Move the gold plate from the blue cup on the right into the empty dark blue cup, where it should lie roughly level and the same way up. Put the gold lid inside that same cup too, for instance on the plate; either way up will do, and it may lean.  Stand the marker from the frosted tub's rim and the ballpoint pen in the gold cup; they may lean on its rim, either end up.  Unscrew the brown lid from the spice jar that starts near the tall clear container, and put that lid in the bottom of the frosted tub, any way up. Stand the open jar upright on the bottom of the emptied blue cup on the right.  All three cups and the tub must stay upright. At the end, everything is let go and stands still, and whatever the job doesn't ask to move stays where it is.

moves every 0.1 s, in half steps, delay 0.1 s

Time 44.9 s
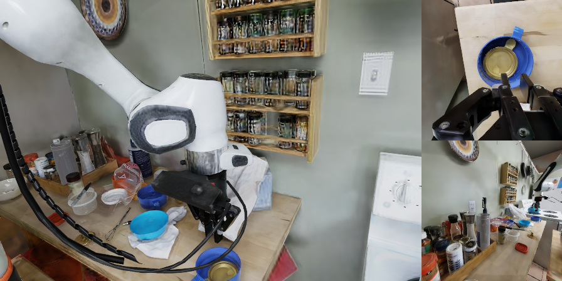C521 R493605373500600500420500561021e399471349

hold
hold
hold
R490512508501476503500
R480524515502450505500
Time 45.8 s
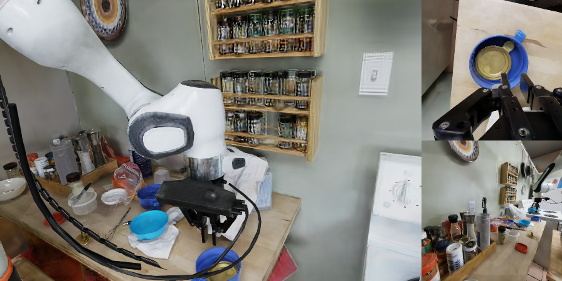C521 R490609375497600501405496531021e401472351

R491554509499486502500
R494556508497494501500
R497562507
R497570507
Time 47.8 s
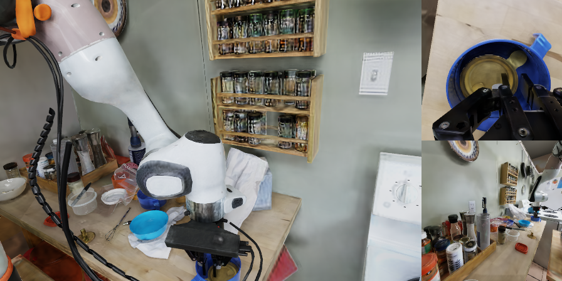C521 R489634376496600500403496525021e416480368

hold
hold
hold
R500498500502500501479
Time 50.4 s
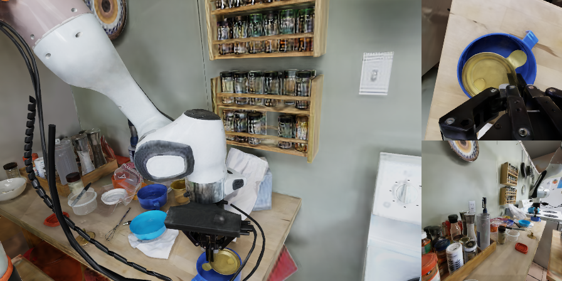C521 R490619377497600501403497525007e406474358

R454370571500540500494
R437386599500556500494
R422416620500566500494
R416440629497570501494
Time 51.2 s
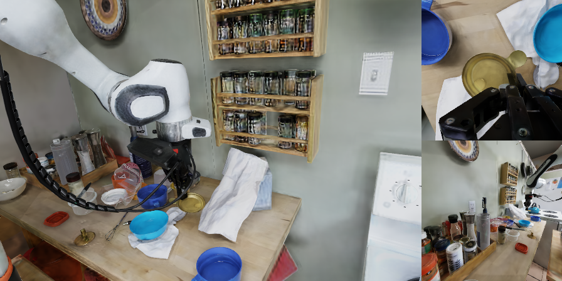C521 R469599413498600504433496574006e391470349

R431492635497576501494
R436494642497576501494
R442498649499576502494
R446506654499578502494
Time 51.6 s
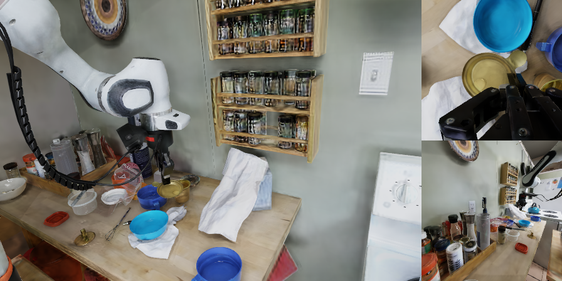C521 R455598433499600504464496593006e390470354

R447520656497578501494
R449532657497578501494
R458552644497570501494
R467564628498564499494
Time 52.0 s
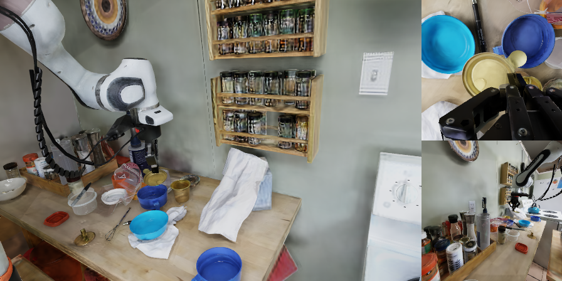C521 R444600454500600504499496600006e392472364

R487570589498544499494
R505566560498526499494
R517546534498514499494
R523522522499510497494
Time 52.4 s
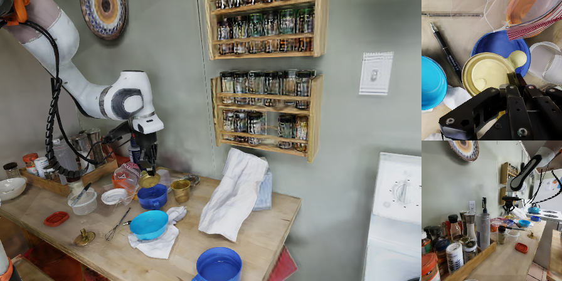C521 R439611463499600503515497599006e395475374

R520506518499508497494
R519496516501506498494
R519496516499506497494
R518496513
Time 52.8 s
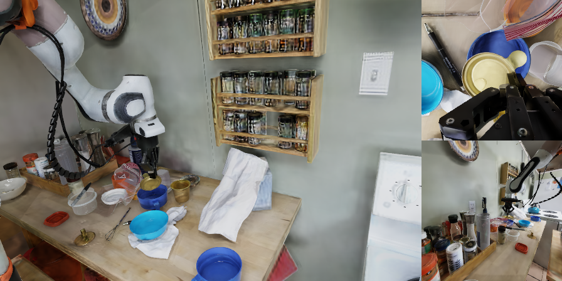C521 R440611464500600504517496599006e396476376

R517500510
R513502506
R506504501
R503504499
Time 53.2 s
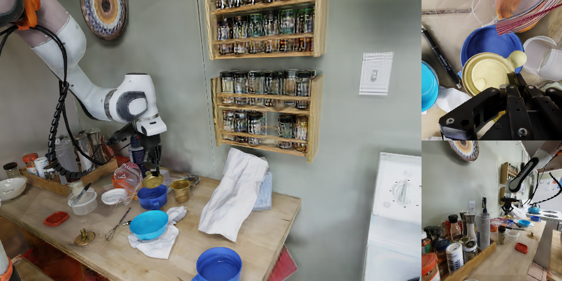C521 R442611465500600504519496598006e397477377

R497500497
R495498496
R495496496
R497496497
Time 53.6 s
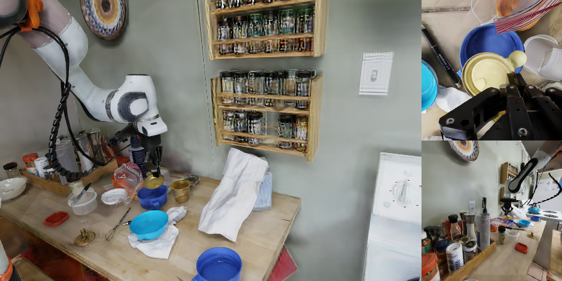C521 R442611465501600503519497598006e397477378

R500496496
R500496496
R499496497
R499496497
R499496497
R492518503
R484540506
R481558507
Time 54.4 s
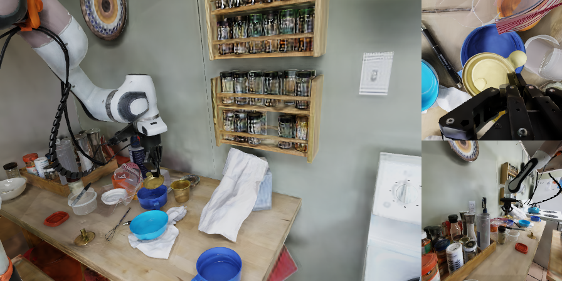C521 R442612465500600502518498598006e398478379

R483572508
R492574507
R501570507
R504562506505500498494
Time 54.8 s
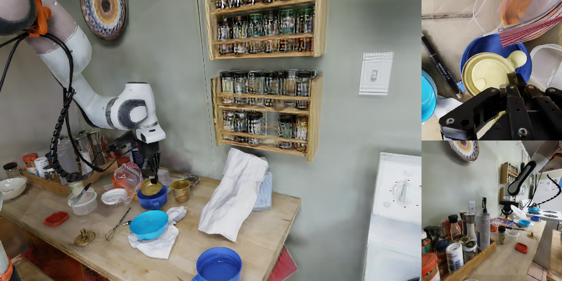C521 R439620465500600500518500598006e399480383

R504558506507500499494
R504554506507500499494
R504552506507500499494
R504540506505500498494
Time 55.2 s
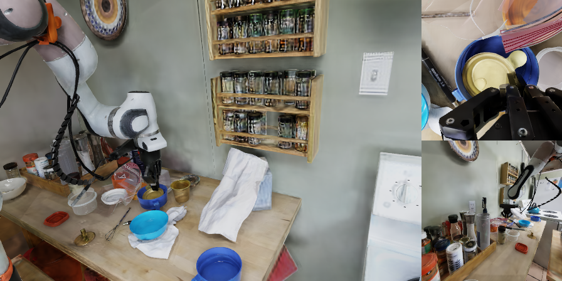C521 R439626465500600501518499598006e400482386

R504528506505500498494
R503518508507500499494
R503512508507500499494
R503512508507500499494
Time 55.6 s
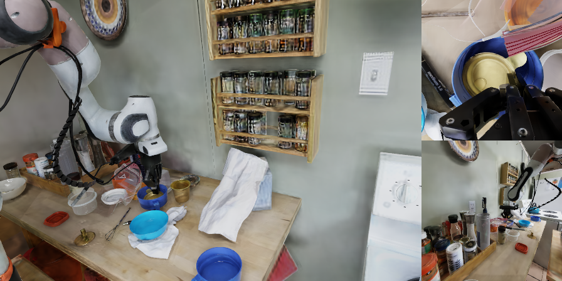C521 R440628465500600501518499598006e401483388

R501512503
R500510500
R498506499
hold
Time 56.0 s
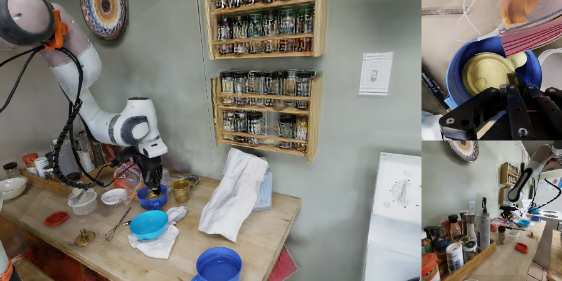C521 R440630466501600503518497598006e402484388

hold
R497500501501500503514
R497500501500500500511
R497500501500500500511
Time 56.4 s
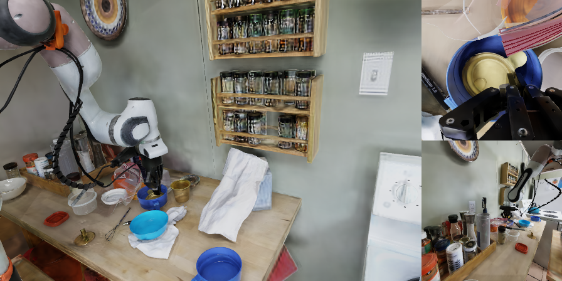C521 R440630466501600504519496598015e402484388

hold
hold
hold
hold
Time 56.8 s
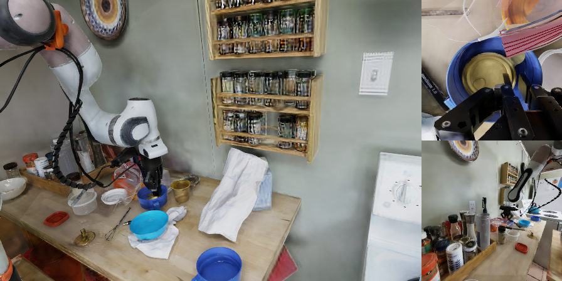C521 R440630466501600504518496598017e401483388

hold
R500472500
R500444500
R499406497
R496374494
R465364457496486505500
R432366422494472508500
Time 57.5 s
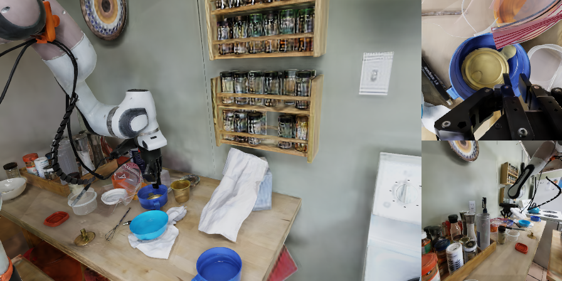C521 R440618467501600505517495598017e398479381

R397400384492460512500
R374432358491454514500
R363460344491452514500
R360476340493450515500
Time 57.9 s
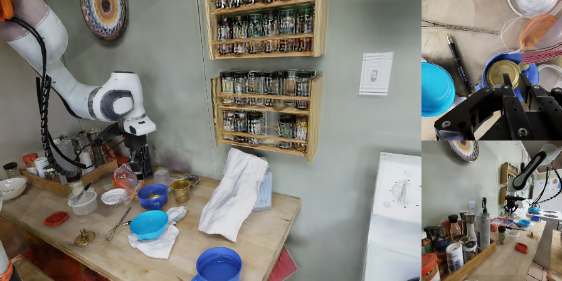C521 R426607453495600501496498600017e390472365

R362488341493450515500
R365496343494450513500
R377510357496452514500
R387520368497454512500
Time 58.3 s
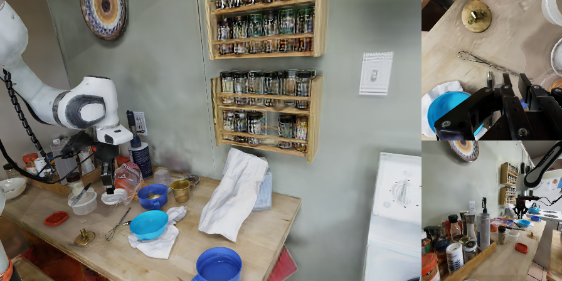C521 R406609432488599496471501596017e382469350

R412522395498464510500
R433520421498472508500
R459510455502482505500
R479500479503490503500
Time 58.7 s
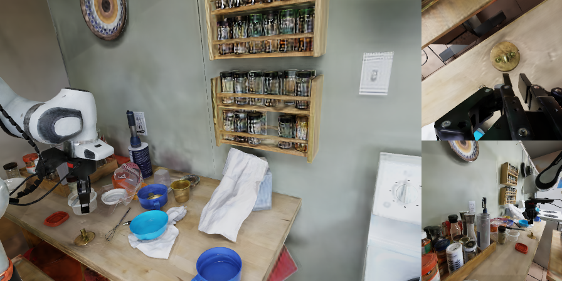C521 R395614418485598491455501589017e379469340

R490494493
R494492499
R495492502
R496492500
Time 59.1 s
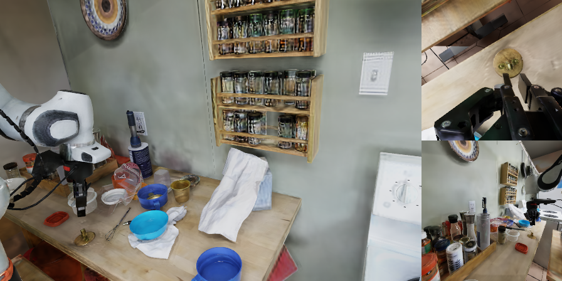C521 R395613418485598491454501589017e379470339

R496494500
R496496498
R496498498
hold
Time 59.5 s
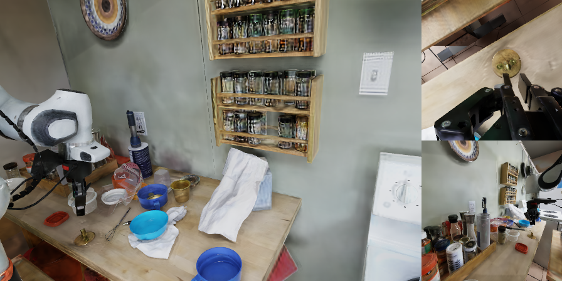C521 R394613418485599492453500588017e378470338

hold
hold
hold
hold
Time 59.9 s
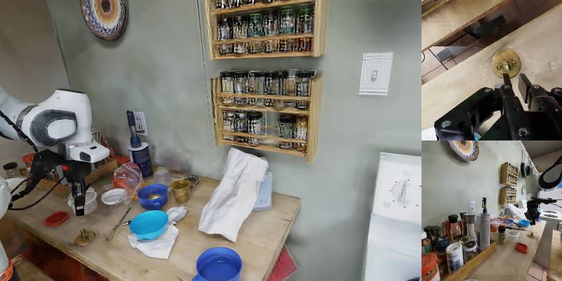C521 R394613418484598492454500589017e378470337

hold
hold
R497524501498500499523
R496548500498500499523
R491570500498500499521
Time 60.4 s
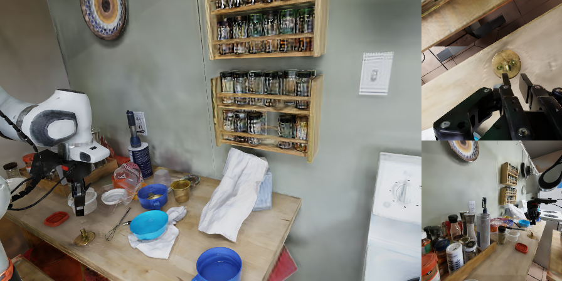C521 R393614418485599493454499589028e379470339

R491586500498500499512
R491588500
R493586501
R493576501
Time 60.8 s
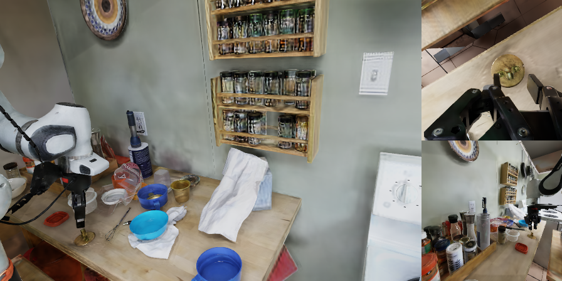C521 R392624417485599493454499589041e382469349

R495568502
R498548504
R499532506
R502518510
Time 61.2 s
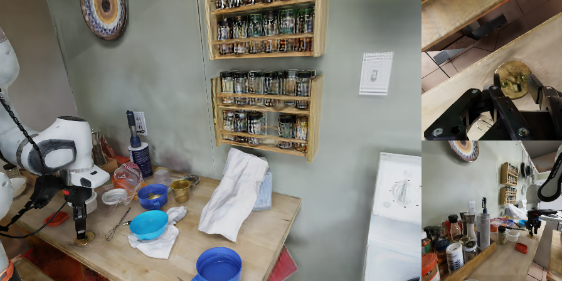C521 R391631416485599492454500589041e384470359

R502510514
R502508514
R502508514
R502508510
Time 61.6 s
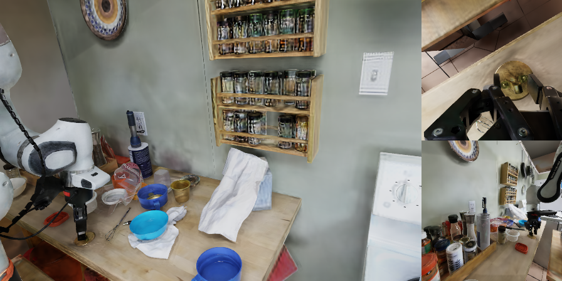C521 R391632417485599492454500589041e384471361

R499508506
R499506502
hold
hold
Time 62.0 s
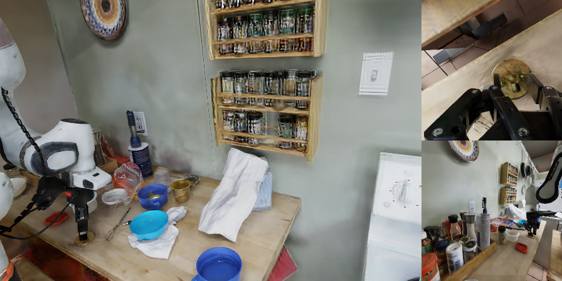C521 R391633417485598492454500589041e384471363

hold
R500496500
R500496500
R498496499
R498496499
R498496499
R498496499
R498496499500500500460
R498496499500500500460
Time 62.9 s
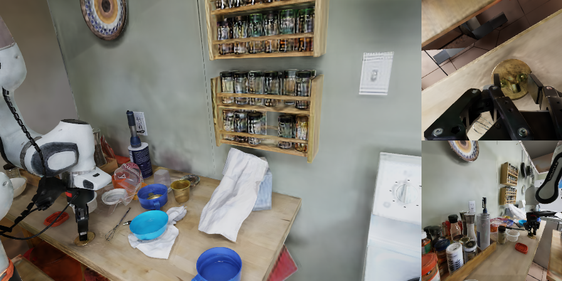C521 R391633417485598492454500589038e384471363

R500496500500500500462
R500496500500502500471
R500496500500502500481
R499498497500502500483
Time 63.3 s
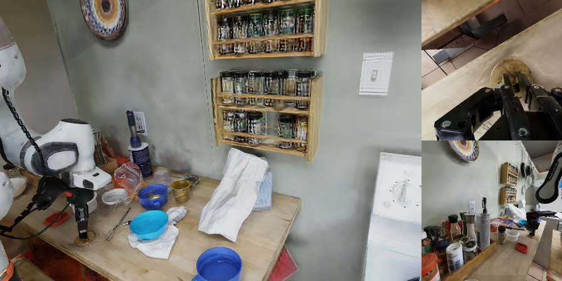C521 R391633418485599492454500589017e384471363

R499498497499502502483
R500500496499502502483
R500500496
R500500496
R500500496
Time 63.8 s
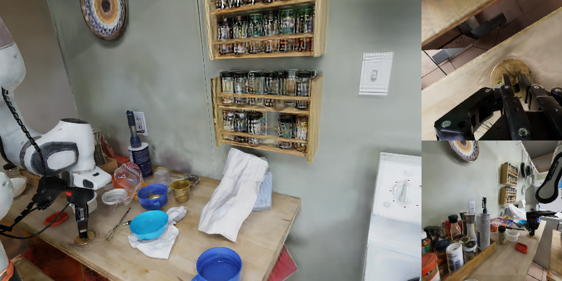C521 R391632418485599492454500589017e384471363

R500500496
R500500496
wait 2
R501470498
R502442501
